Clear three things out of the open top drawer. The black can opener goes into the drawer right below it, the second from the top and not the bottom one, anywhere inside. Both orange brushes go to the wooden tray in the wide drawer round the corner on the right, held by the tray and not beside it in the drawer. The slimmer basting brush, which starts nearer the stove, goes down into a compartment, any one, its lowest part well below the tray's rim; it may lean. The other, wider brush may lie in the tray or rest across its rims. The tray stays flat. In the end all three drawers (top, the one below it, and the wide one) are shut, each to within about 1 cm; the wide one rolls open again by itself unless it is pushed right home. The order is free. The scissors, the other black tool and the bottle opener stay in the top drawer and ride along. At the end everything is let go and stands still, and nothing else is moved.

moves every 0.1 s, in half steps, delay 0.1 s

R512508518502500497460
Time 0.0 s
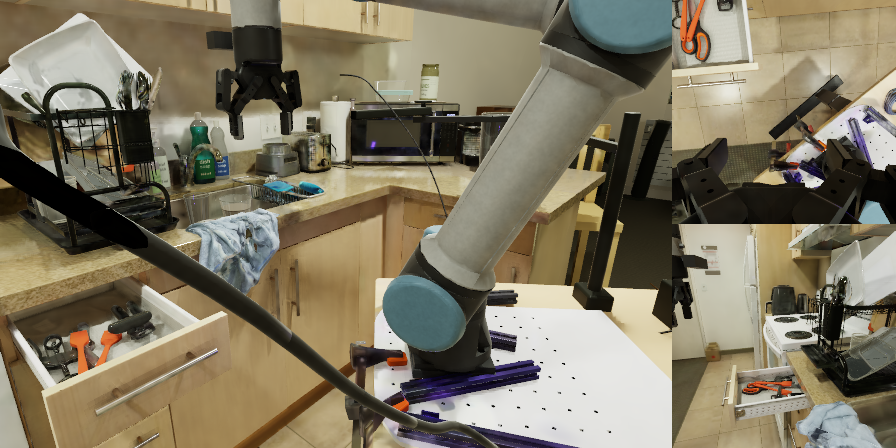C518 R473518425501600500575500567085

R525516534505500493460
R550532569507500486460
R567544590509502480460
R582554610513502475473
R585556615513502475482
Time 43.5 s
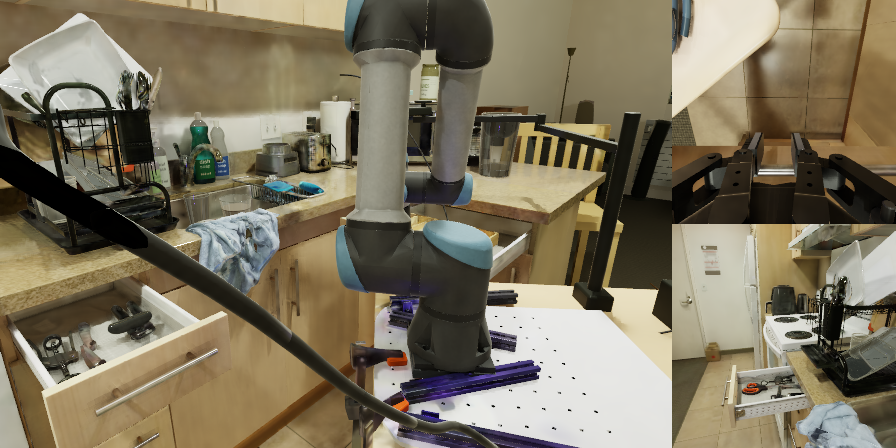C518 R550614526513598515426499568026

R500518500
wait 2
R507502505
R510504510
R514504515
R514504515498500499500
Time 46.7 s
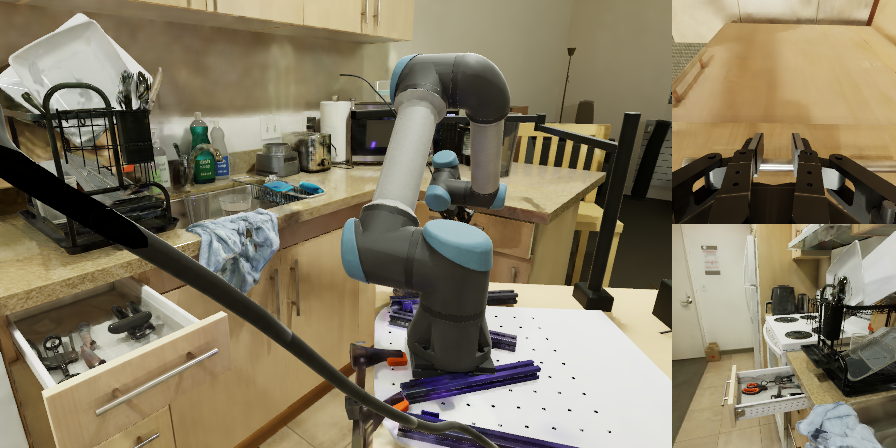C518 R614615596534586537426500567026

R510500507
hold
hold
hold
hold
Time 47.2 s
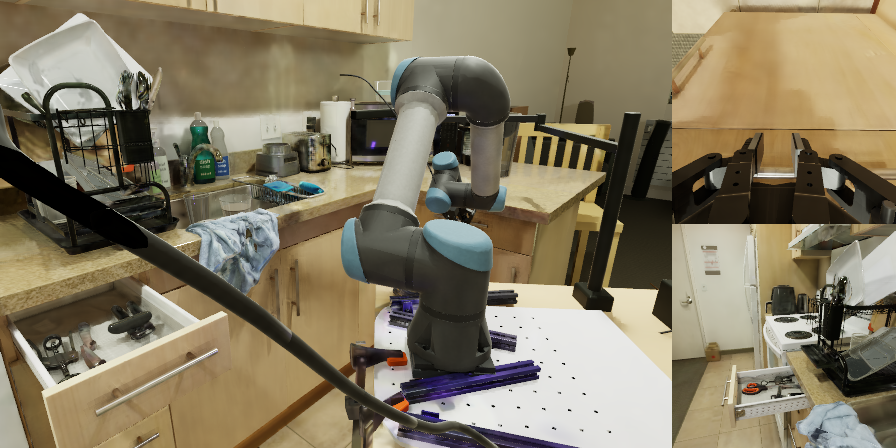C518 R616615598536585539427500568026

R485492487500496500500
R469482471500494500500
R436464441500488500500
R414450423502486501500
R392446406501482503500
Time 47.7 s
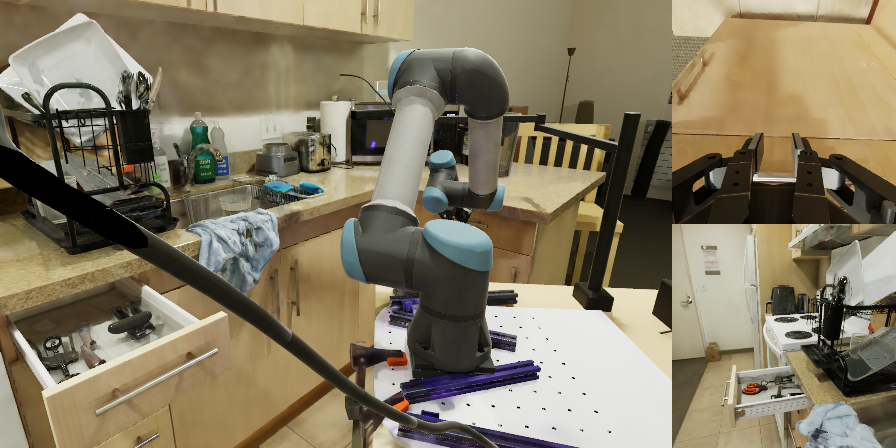C518 R608612591534585540424501565026

R388452402501480506500
R383464399499478509500
R380470400499478512500
R380476400499478512500
R379478397499478512500
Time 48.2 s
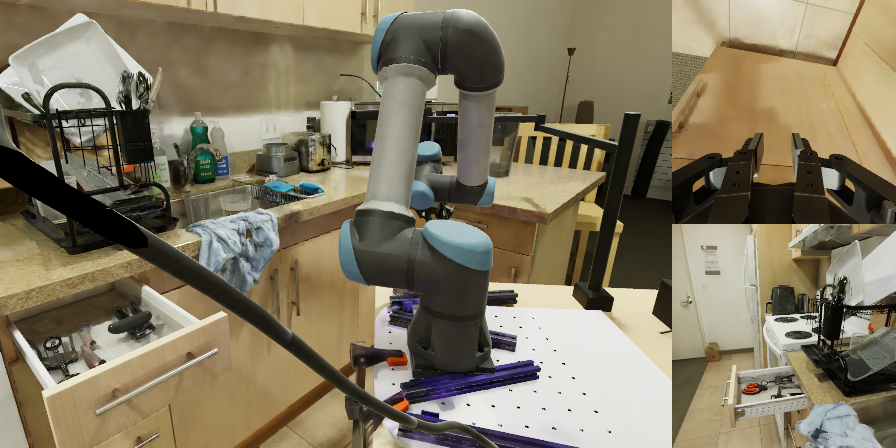C518 R583604568522587543415496552026

R379480397500478510500
R378478398499478512500
R378480398498476510500
R379480397498476510500
R380482395499478509500
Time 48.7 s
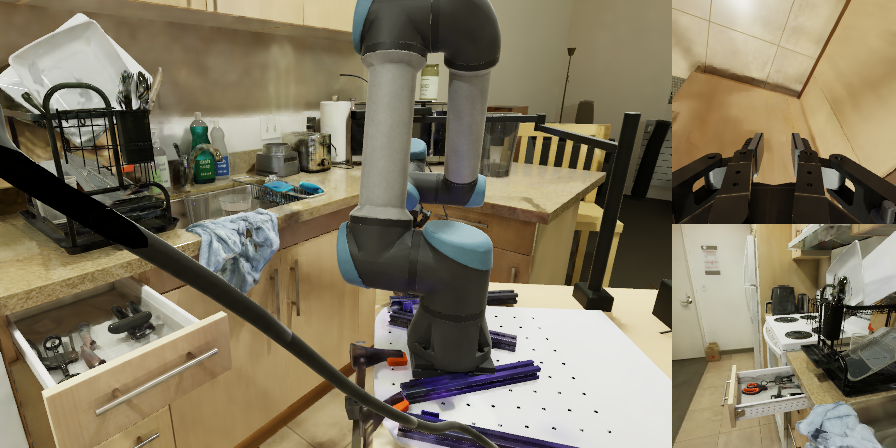C518 R555601544507589544408489536026

R379482394499478512500
R378482396499478512500
R378482396499478512500
R378484396498478510500
R378486396498478510500
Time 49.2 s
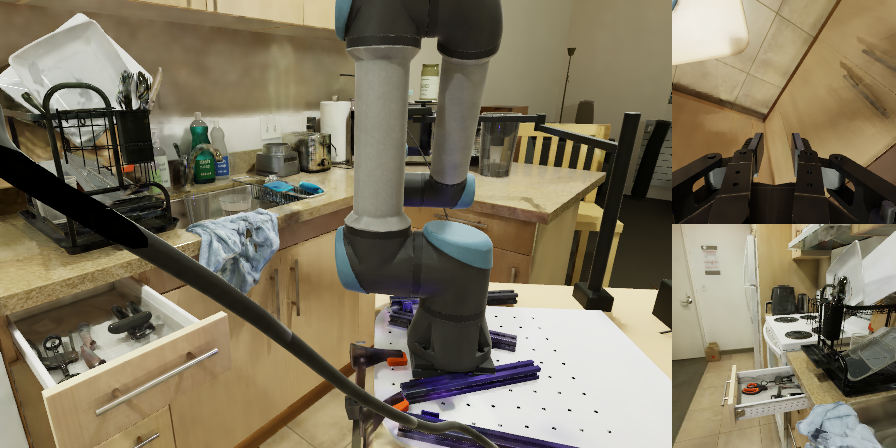C518 R528597520492590543404481520026

R375488399502478511500
R374488401508480510500
R372490404516482509500
R372490404521484508500
R370494407524486507500
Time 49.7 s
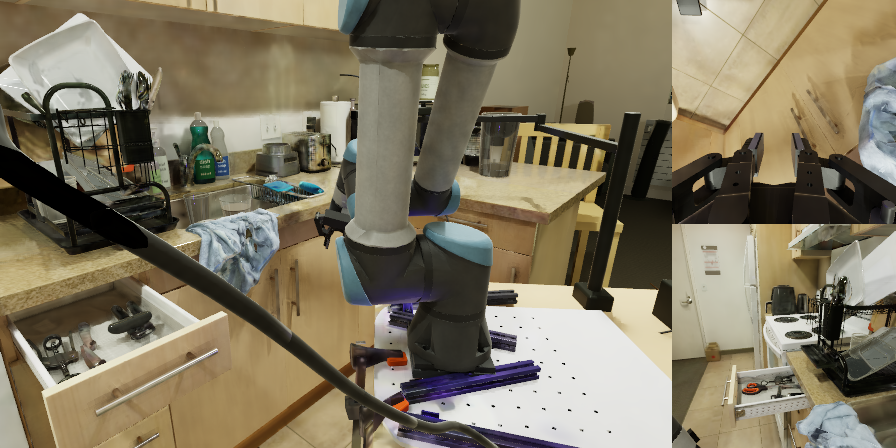C518 R499594498478586546404474503026

R367496410524486507500
R363504420524486507500
R358508428524484507500
R355514446510488524500
R352518453493490541500
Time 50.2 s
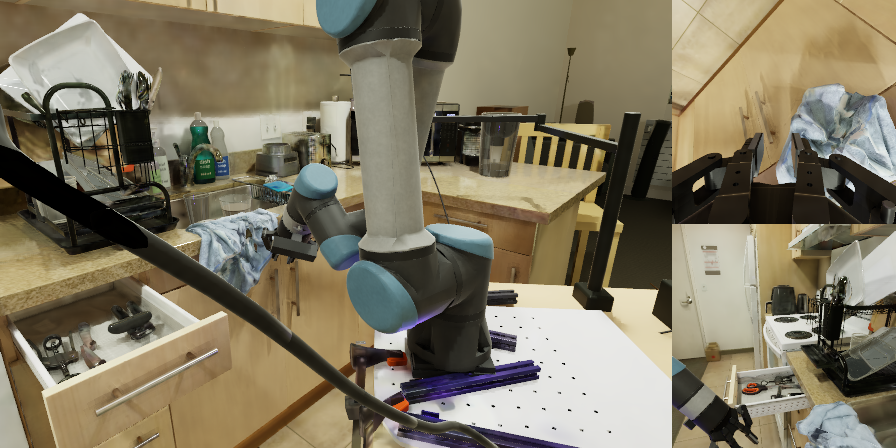C518 R468595480467574558406468487026

R350526471477494557500
R347532479473494559500
R348538492472494561500
R350540496472492561500
R370556498474492562500
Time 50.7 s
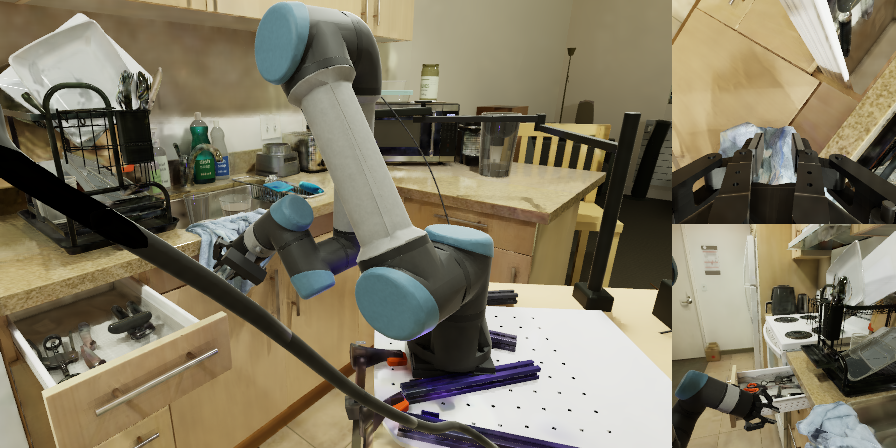C518 R433601475434560545430430491026

R390568497474492562500
R429582494488488562500
R453586497503484563500
R485598497512482564500
R499606497512482564500
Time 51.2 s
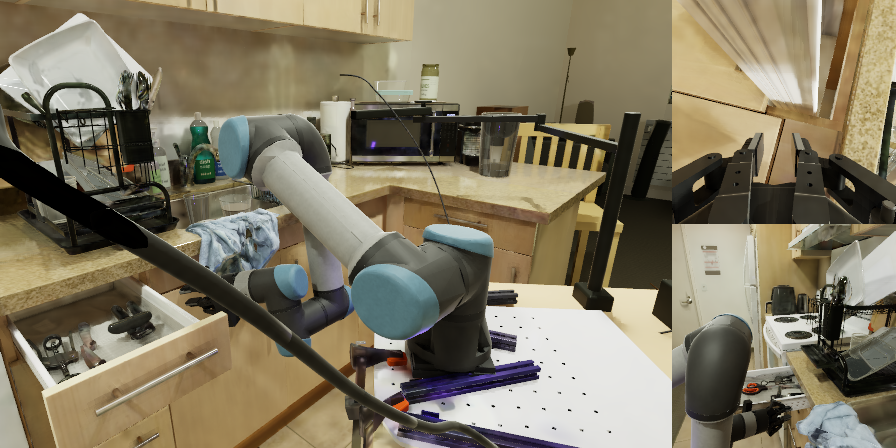C518 R413618474408523532473404494026

R506612495512482564500
R503610495514482564500
R483594493524478553500
R466578493534476546500
R440556492545474534500
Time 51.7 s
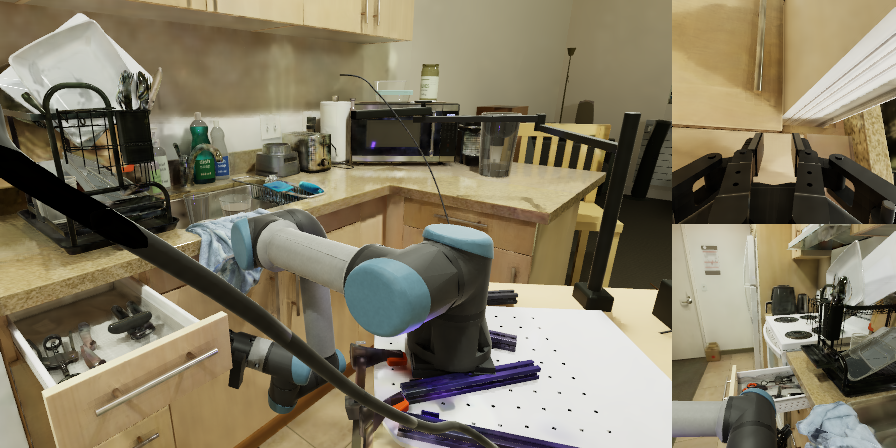C518 R411641473405474515523405480026

R429546490548474529500
R436530490540480520500
R452524491529486515500
R477512494513492506500
R491506496506496502500
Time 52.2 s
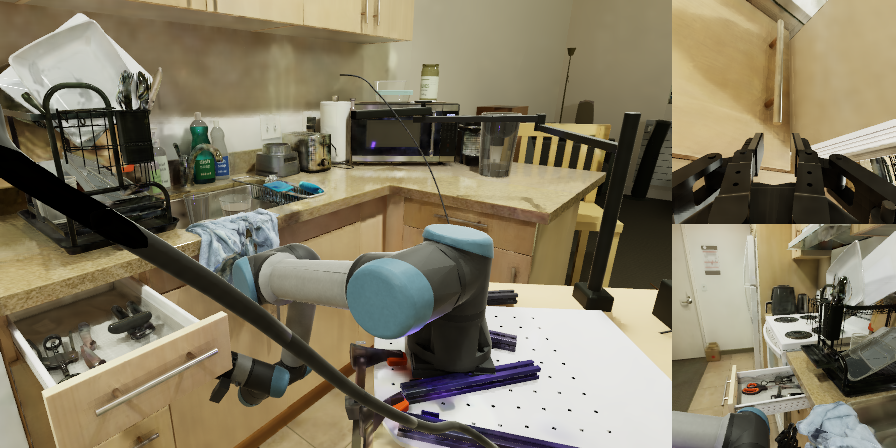C518 R399649471411455490545421459026

hold
hold
hold
R482490497
R467482494
R448470491498500499500
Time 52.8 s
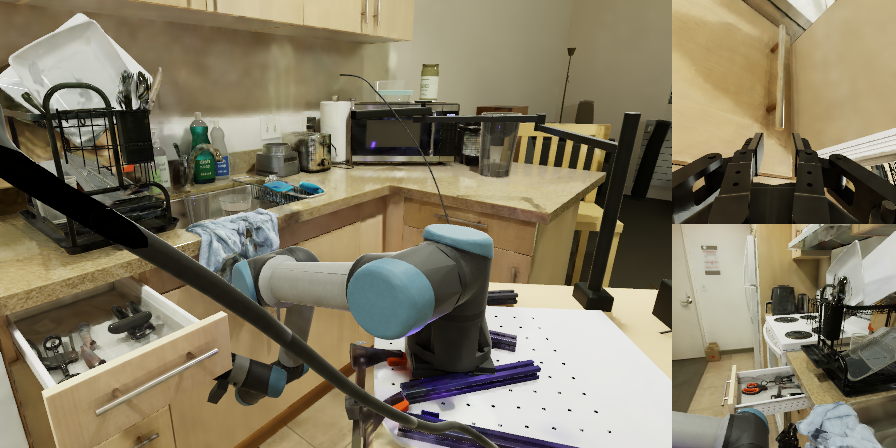C518 R397649471411455488546421458026

R442464492
R447464492
R457468492
R467472494
R469472496
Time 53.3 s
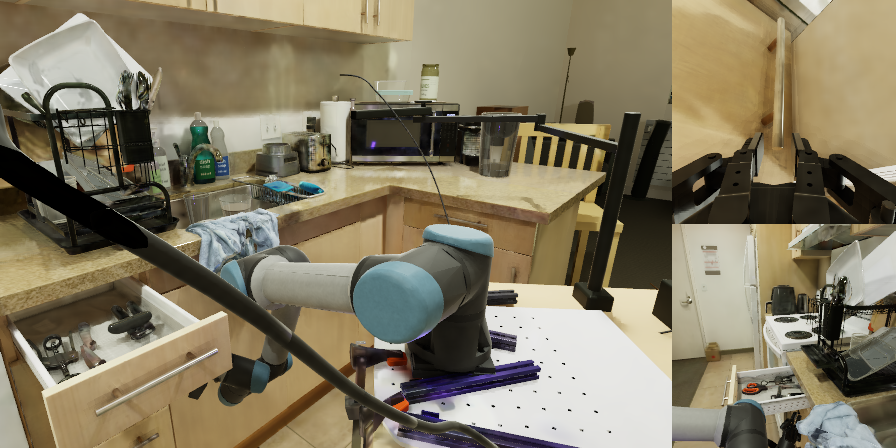C518 R386643468411456489545420459026

R481478499
R488486499
R497490501
R496492502
R497494501
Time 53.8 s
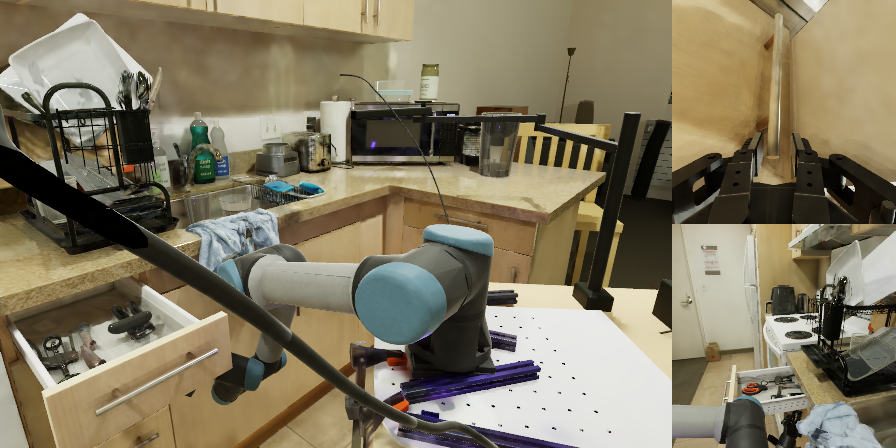C518 R384641468411456489545421459026

R496494502
R500496500
hold
hold
R504498498
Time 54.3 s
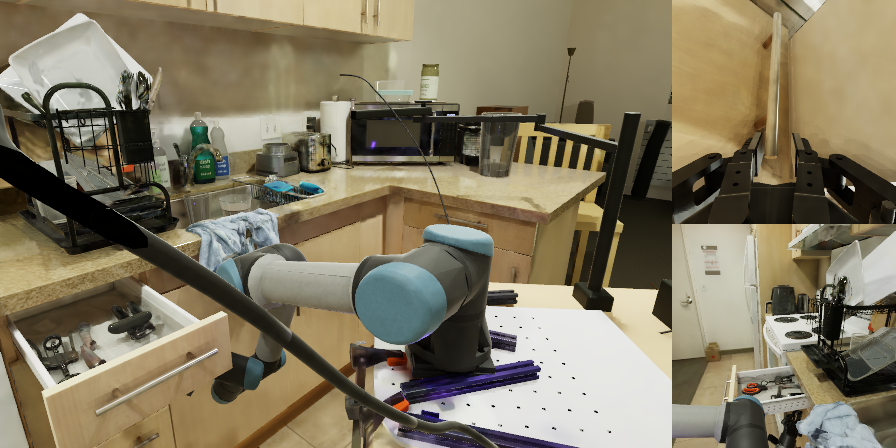C518 R383641468411455489545421459026

R508498491
R515500486
R519500484499502502500
R533500470
R547500457
R565500438
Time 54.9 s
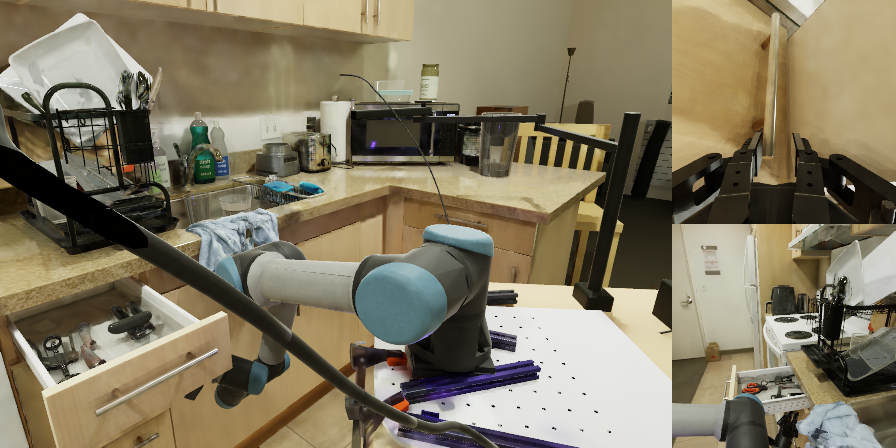C518 R388641464411455490545421459026

R576500429
R584500422
R585500420
R584500422
R584502422
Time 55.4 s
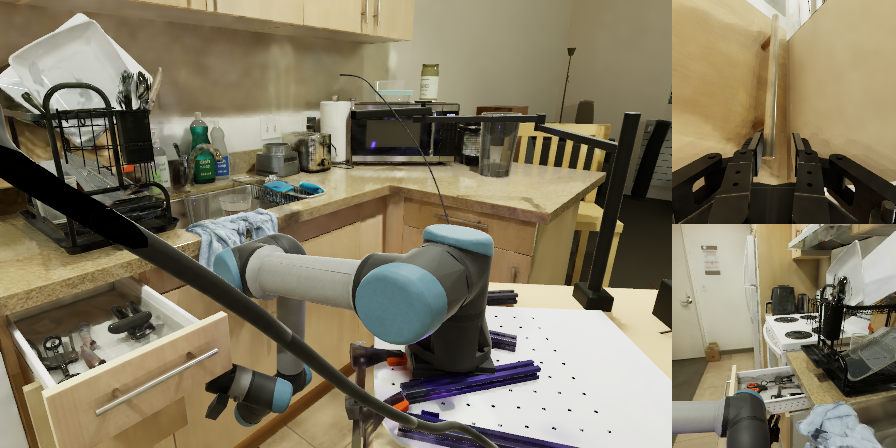C518 R406641448411455490545421459026

R584502422
R584504422
R573506429
R565506438
R555506453
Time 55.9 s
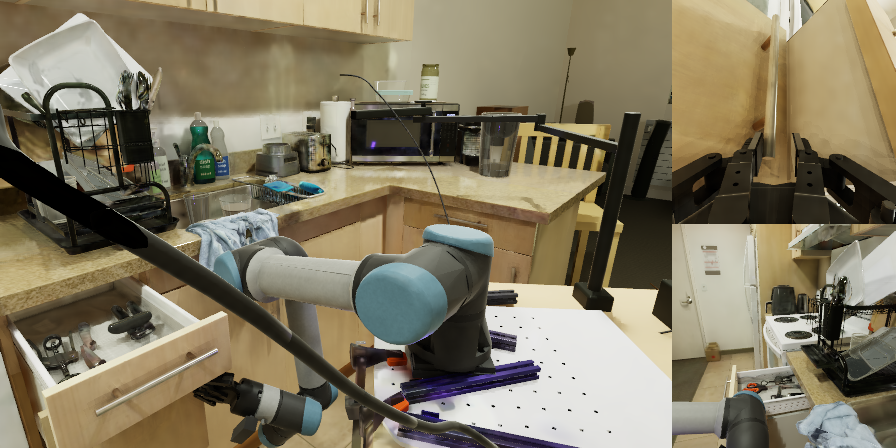C518 R423641431412454490546421459026

R549506461
R551512494504502505500
R555516519506504512500
R561518545511508522500
R561518549512508528500
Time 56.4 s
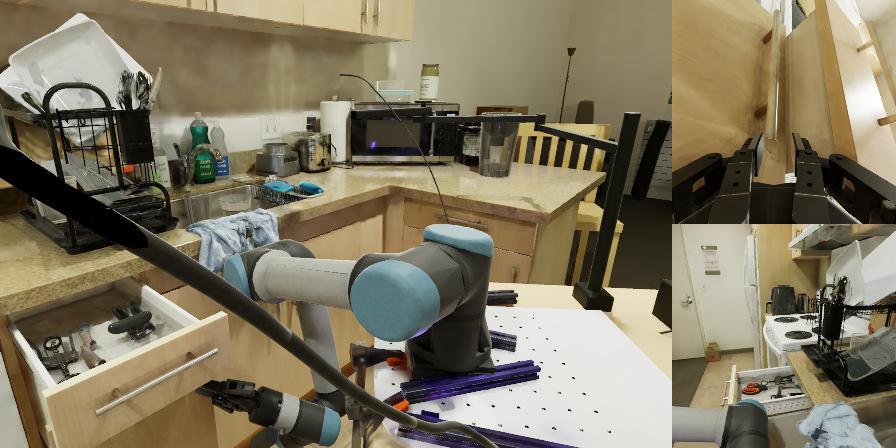C518 R435642429414450489549425455026

R550516561514510529500
R540516569512508528500
R519510564507506517500
R506508551503504509500
R499504526
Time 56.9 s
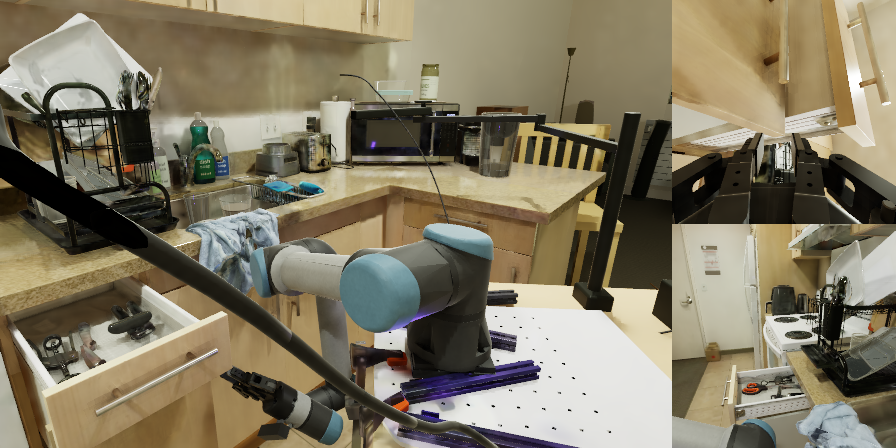C518 R443645443425435488560441446026

R500502510
hold
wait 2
R489498516490502493500
R473492532482504487500
R445482562467506477500
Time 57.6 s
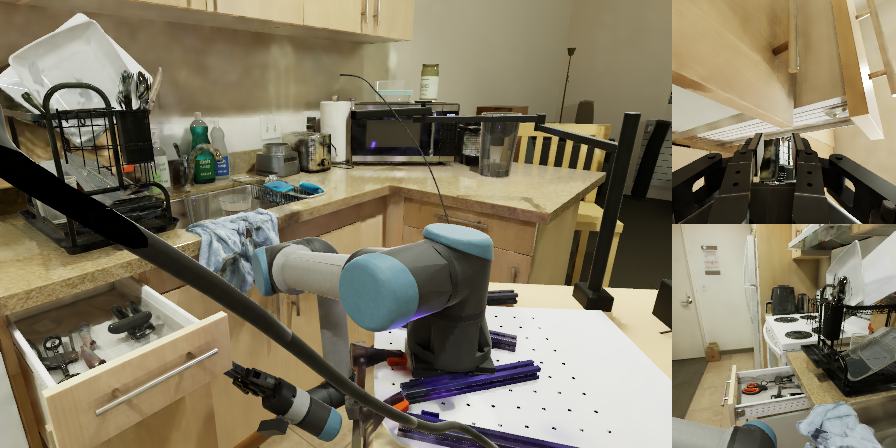C518 R442645447424436491558439447026

R428474579459508471500
R418462587453508463500
R420454581454510458500
R427444564461510451500
R434440554466510447500
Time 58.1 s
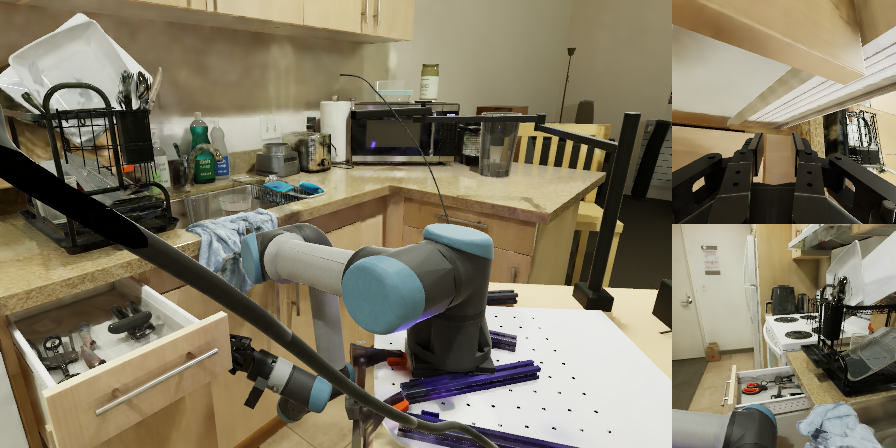C518 R426637464410460515534411469026

R444430539471508443500
R450426533471510443500
R462416520471510443500
R470414511470512445500
R481406499470512445500
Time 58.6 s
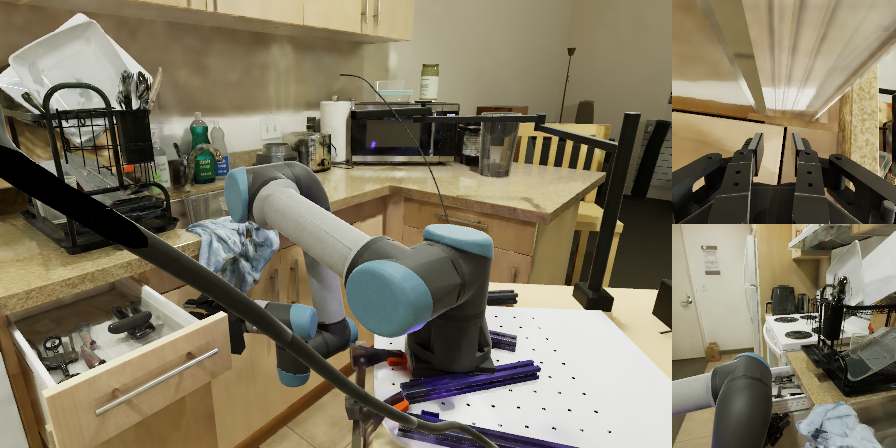C518 R414622473404508527489401493026

R488404492471512443500
R489408478471512443500
R486418468470512445500
R482442463468522451510
R482456466468532458510
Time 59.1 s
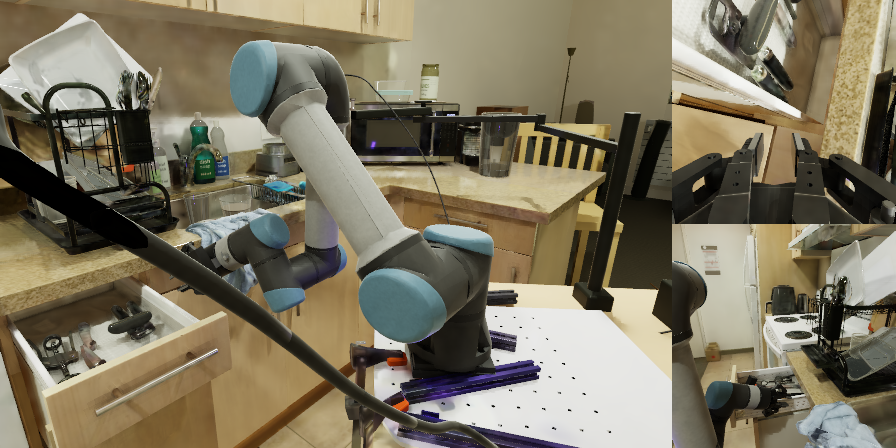C518 R411603470422556528448417520026

R479474464469540461510
R477476462467540463500
R472482456467540463500
R471484453467540463500
R470490452469540461500
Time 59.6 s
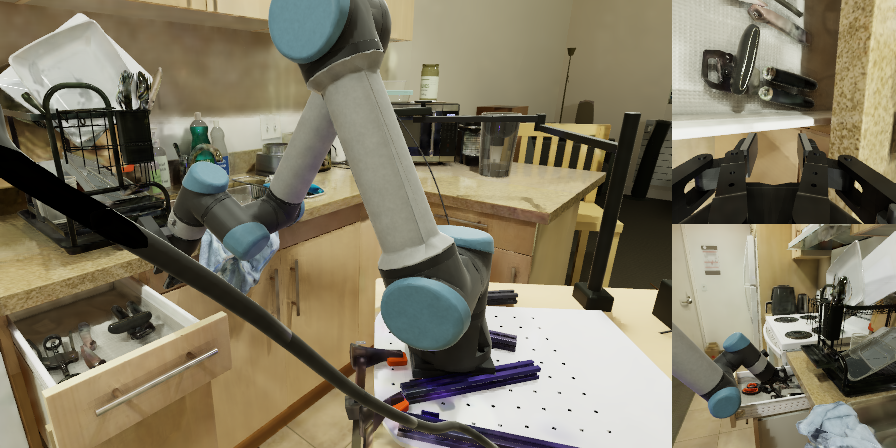C518 R406598461454584529437447556036

R471492453467540460500
R472498456467540463500
R472506459467540463500
R470530459476530471500
R465548459484518481500
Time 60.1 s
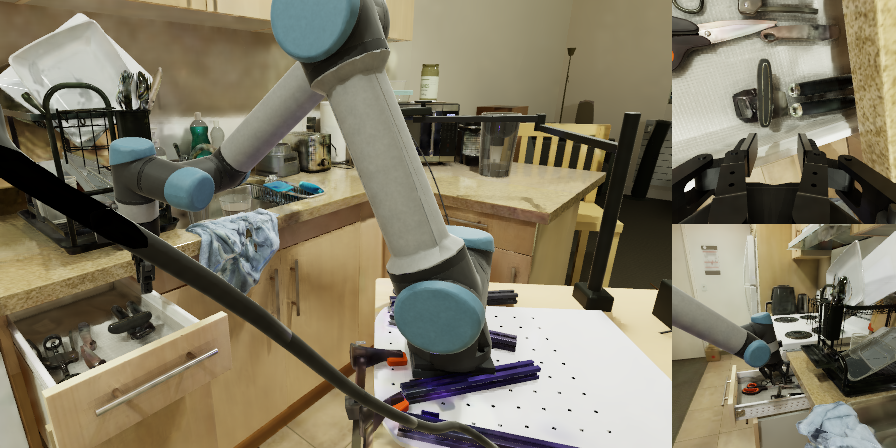C518 R400597451490599514449483584036

R471560468493506493500
R478558480
R488538492
R493518495
R499502497
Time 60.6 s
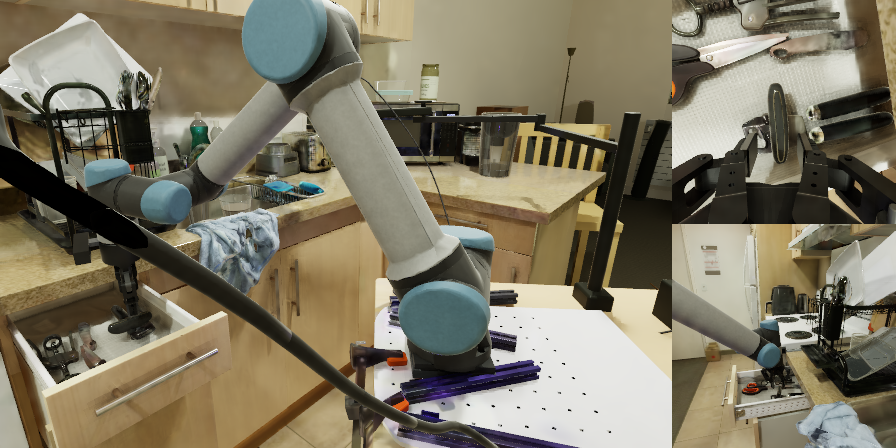C518 R395607447496599509453490588036

R499502497
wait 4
R498508499
R497516501501498503500
R497522501
R499524502
R502524501
R503522502
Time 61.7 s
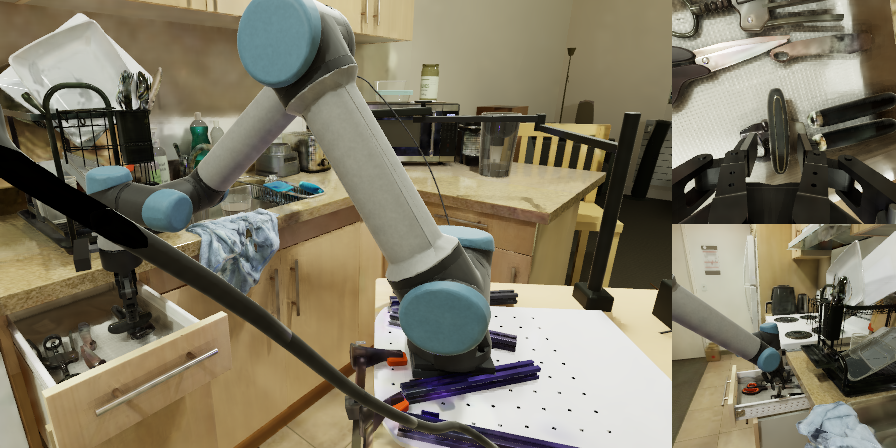C518 R394611446494599509452489587036

R503520502
R502520504
R502520504
R502518504
R503512502
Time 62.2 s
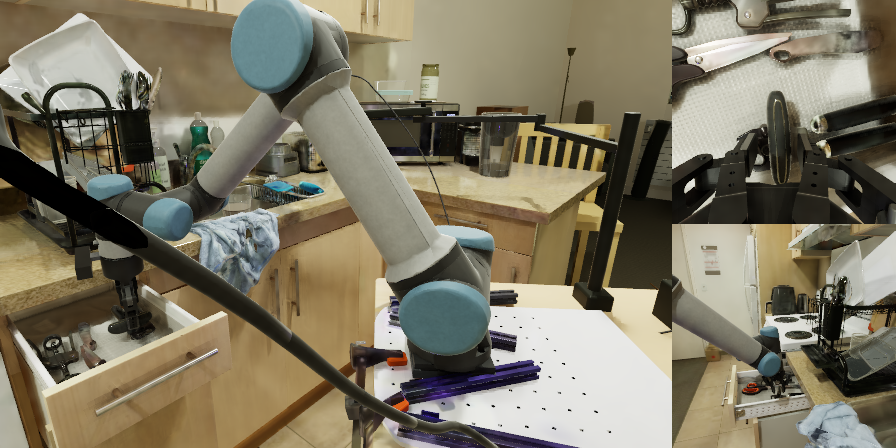C518 R394615446494599509452489587036

R505506503
R505502503
R503502502
R503502502
R503502502
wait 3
R502498501500498500464
R502498501500498500464
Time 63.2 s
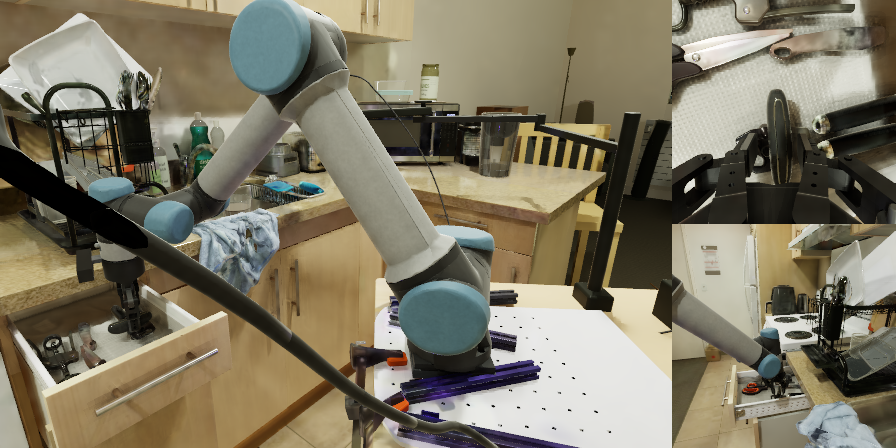C518 R395616447495599509452489587035

R500498500500500500465
R499496502500500500481
R499496502500500500481
R499496502500498500481
R497496501
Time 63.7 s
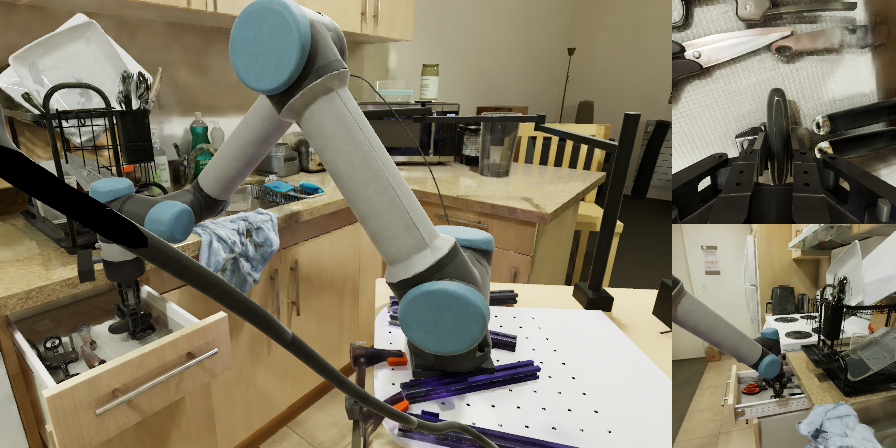C518 R395616447495599509451490587019

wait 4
R504482488
R510466478
R531458456
R550464442
R572470424
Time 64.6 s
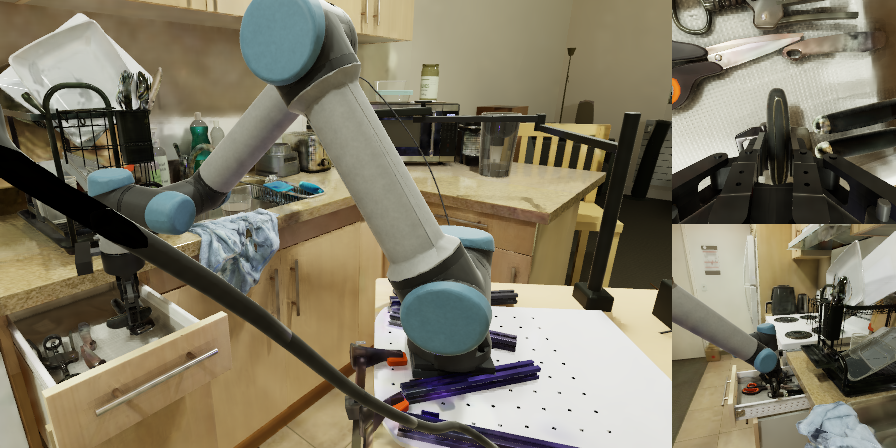C518 R398610442495599509451490587019

R580472419
R575452423
R565430431
R548394445501496498490
R536374455501492498490
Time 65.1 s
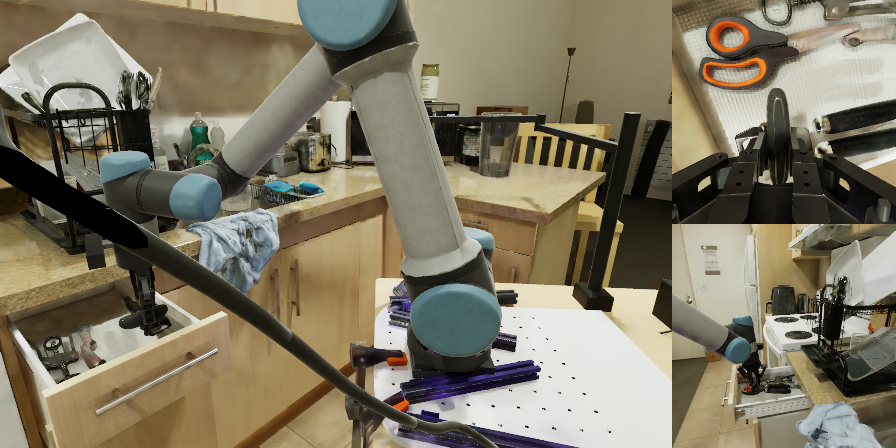C518 R414599426495599509451490587019

R553400434501490498490
R577440410498492499490
R599482389499492497490
R602494388499492497490
R606506386501492498490
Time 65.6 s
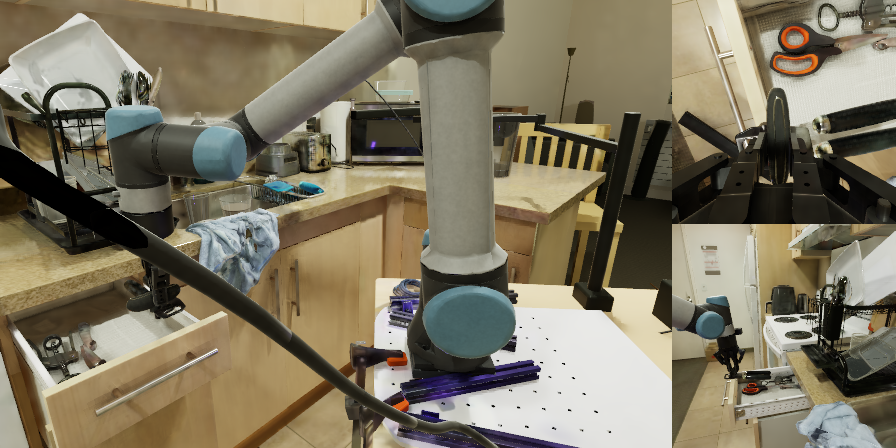C518 R429582408496600508446491583019

R608508387501494498490
R608508387501494498490
R605506388499492497490
R605510388499492497490
R605514388499492497490
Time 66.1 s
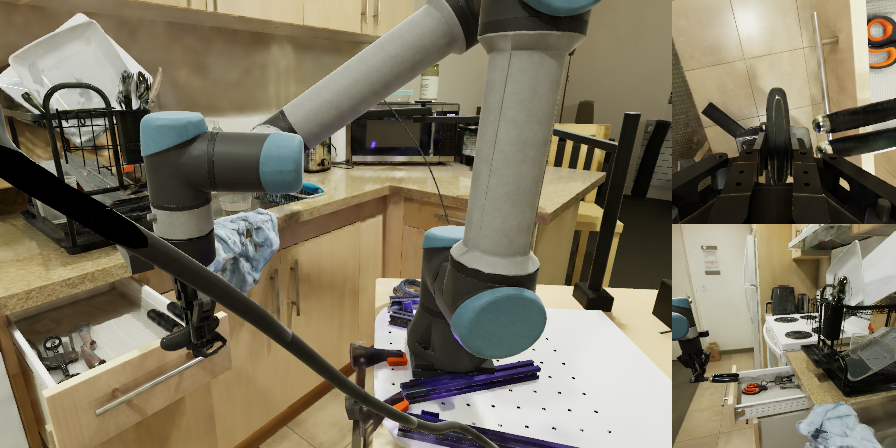C518 R453583382496600508441491580019

R587556410
R568596430500496500490
R536632466
R516640487
R482608522
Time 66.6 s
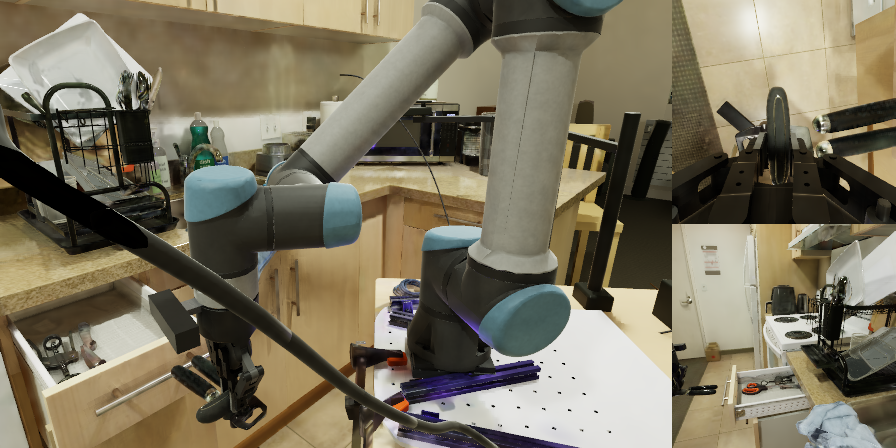C518 R468600366496600508439491578019

R463572540
R454528549
R459514542
R476502525
R490504510
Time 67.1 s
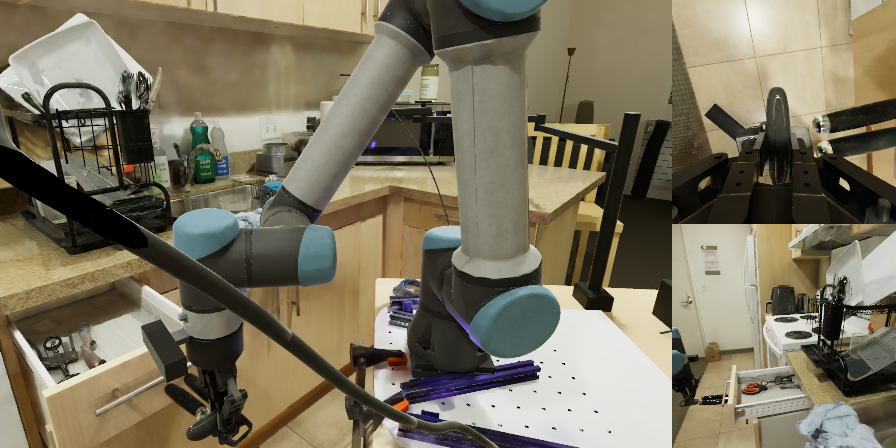C518 R460611374496600508438491578019

R502504501
R502504501
R502504501
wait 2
R497502505
R490504510499498497490
R488504514
R485502514
R485502514
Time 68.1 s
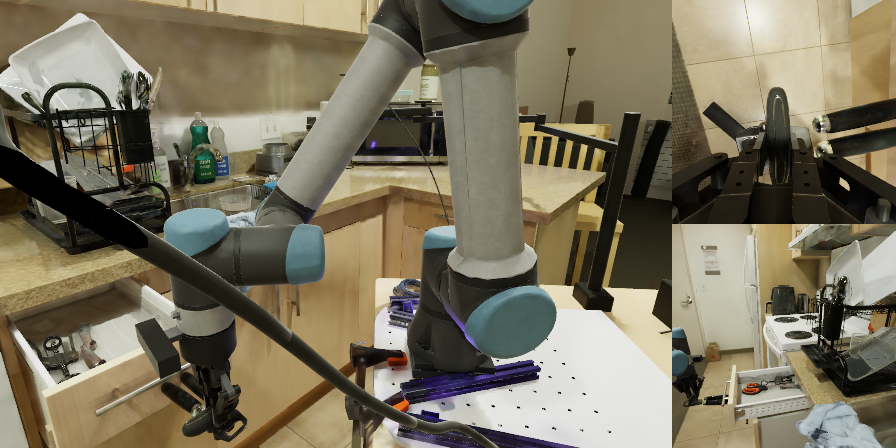C518 R458612376497600508438492578019

R481500516
R472500527
R460500536
R443500551
R433500561
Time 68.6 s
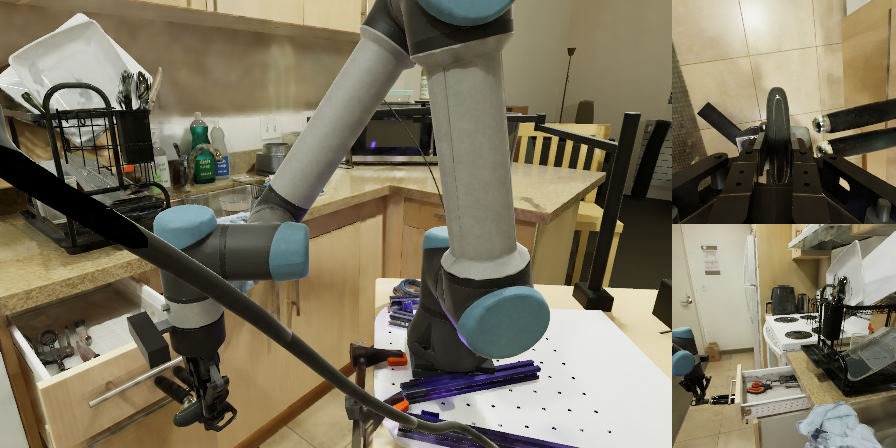C518 R452612382498600507437493578019

R419498575
R410500584
R401498590
R401500590
R401498590
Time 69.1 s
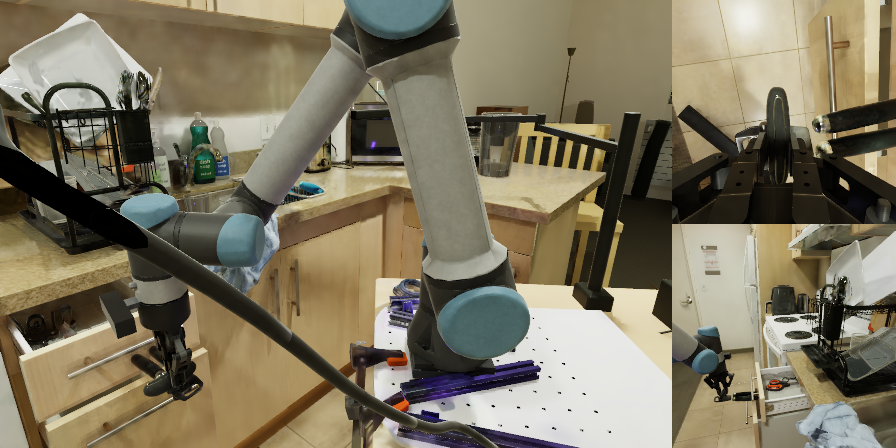C518 R433612399498600507437493578019

R401500590
R405498588
R410500584
R424498571
R432500563
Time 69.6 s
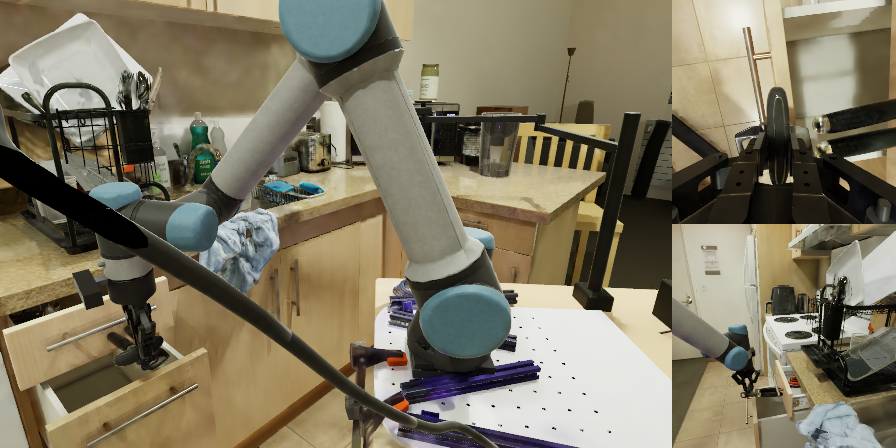C518 R412612418498600507437493578019

R447500548
R454500541
R463498535
R462498537
R466498532
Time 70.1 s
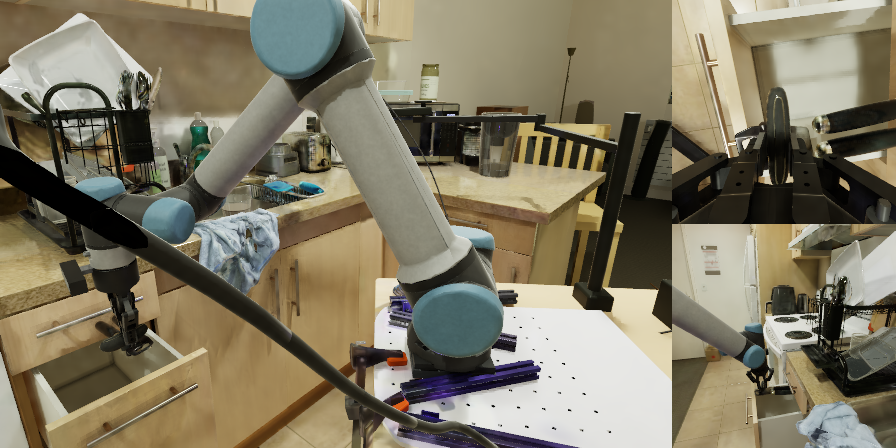C518 R401612428498600507437493578019

R471500528
R484500516
R494500508
hold
hold
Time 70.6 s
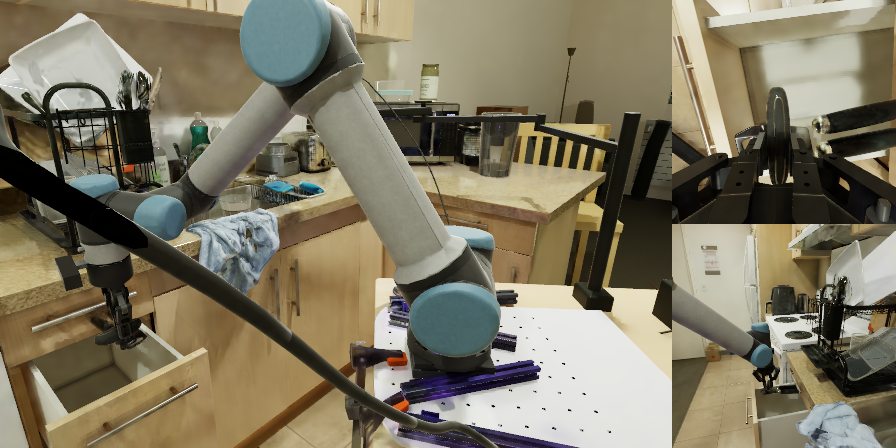C518 R396612432497600507438493578019

hold
R502520497
R505542496
R504576498493500495490
R500594500486500493490
R490624508485500494490
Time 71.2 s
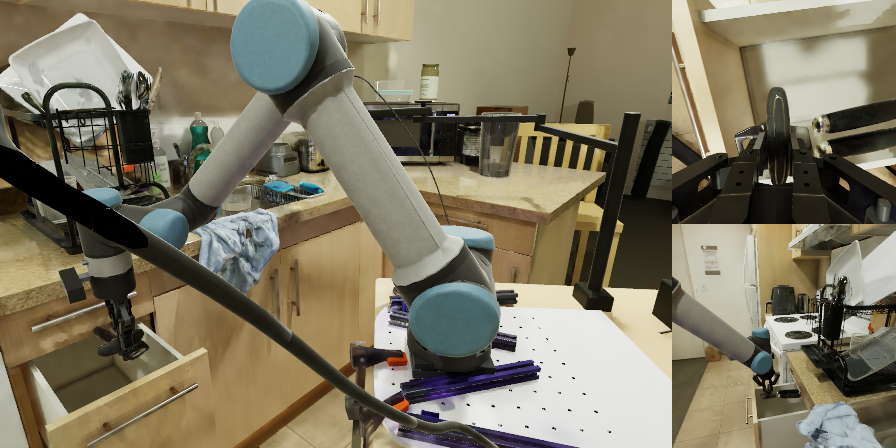C518 R397621432499600505438495578019

R483638515492500497490
R480650518
R481650516
R489646509504500501490
R495642504506500502490
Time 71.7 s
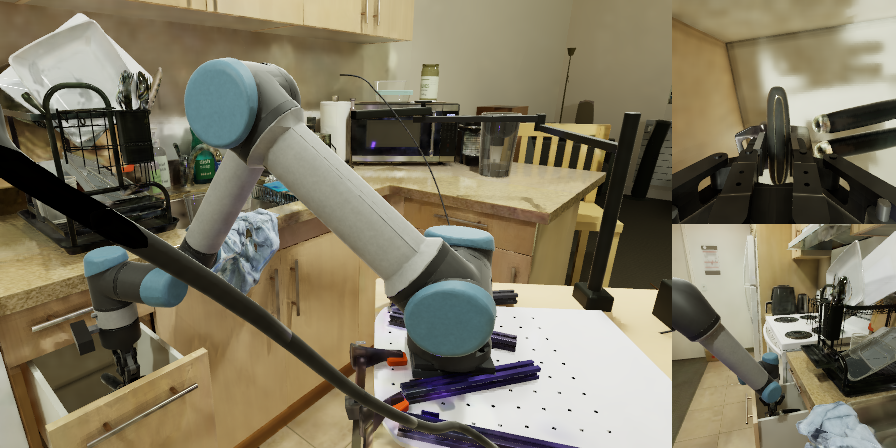C518 R393652435501600501438500578019

R500612500506500502490
R501590498
R499564497503500499490
R499558497
R498548496503500499490
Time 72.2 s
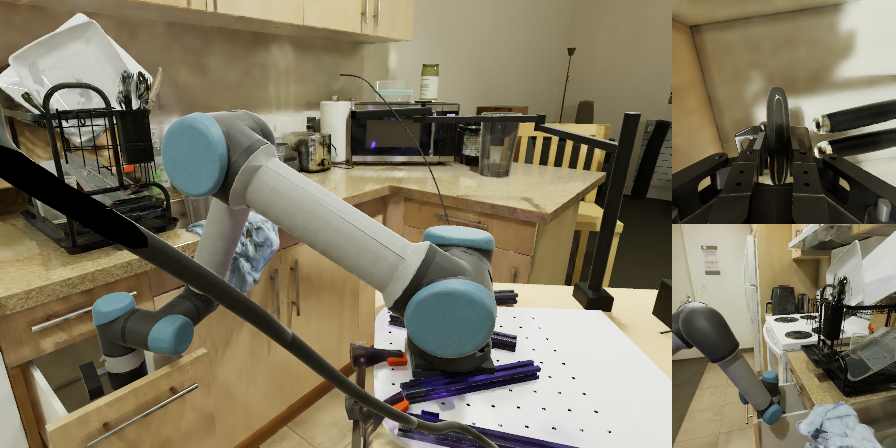C518 R393675436500600504438497578019

R499544494
R501526496
R501512496
hold
hold
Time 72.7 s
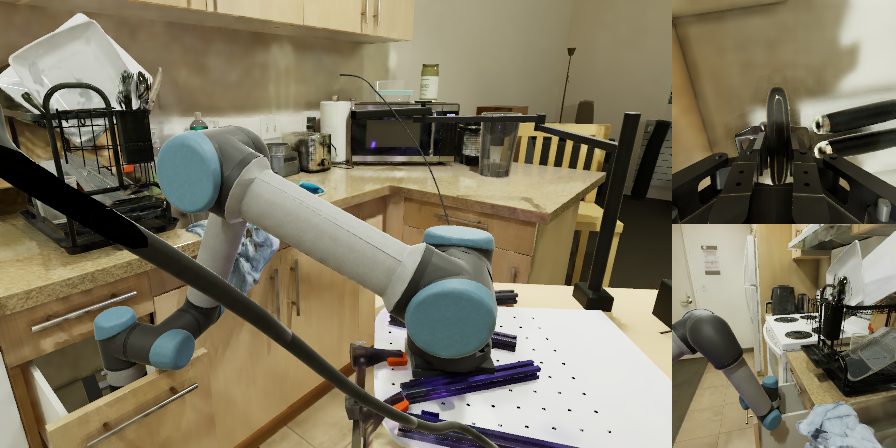C518 R393681436500600505438497578019

hold
R499500497502500501514
R501500498502500501514
R501500498500500500514
R501500498501500498507
hold
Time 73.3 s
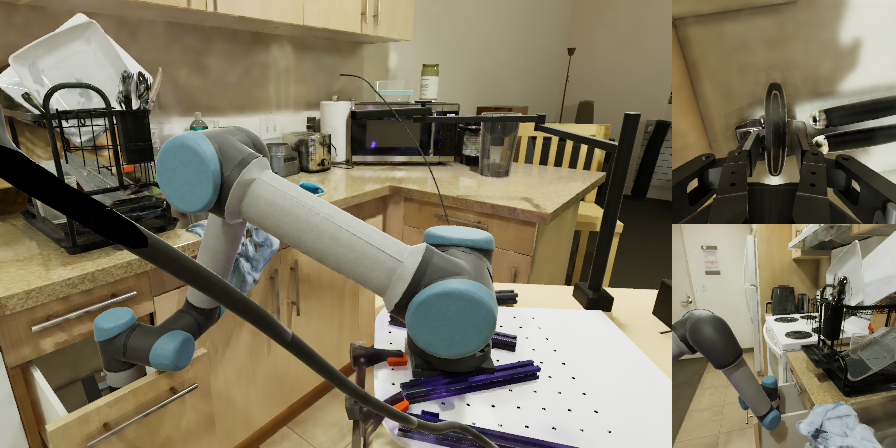C518 R393681436500600505438496578033

hold
hold
hold
R500478500497500501500
R500456500494500501500
R499418502492500502500
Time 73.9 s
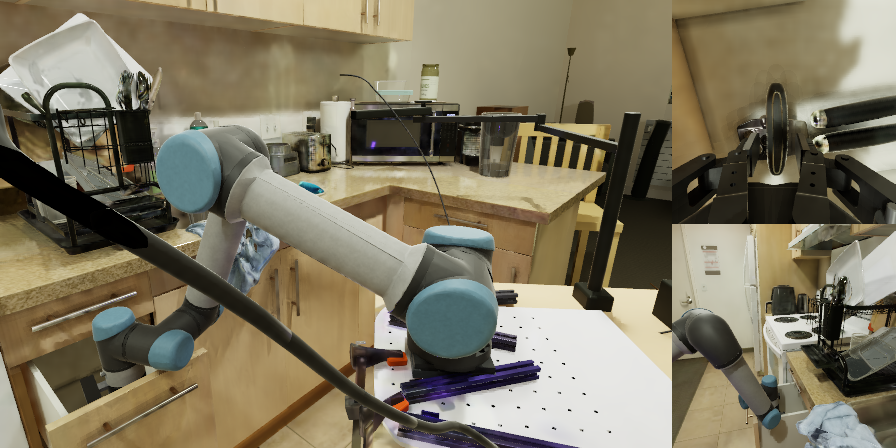C518 R393680435500600505438496578033

R499396502490500500500
R494386501493480500500
R494390498497458501500
R493386495502438501500
R498376489502430501500
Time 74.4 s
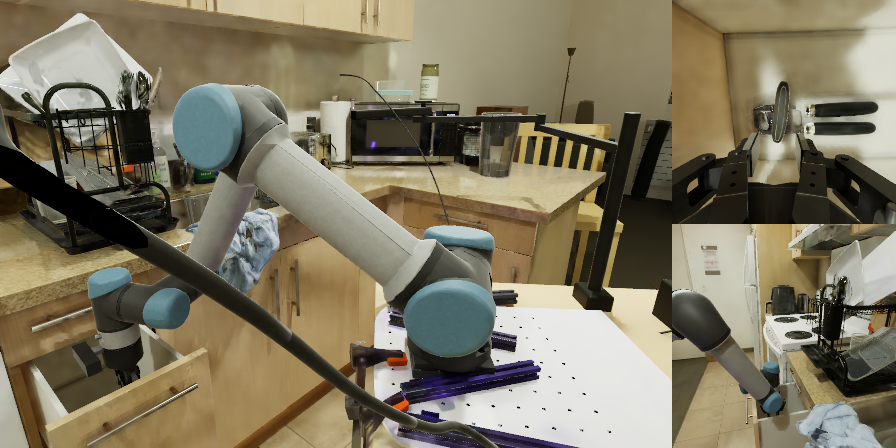C518 R393658435500600500426501567033

R501364481504426501500
R507358476507426500500
R520370465510426502500
R531386456510426502500
R552420439509426501500
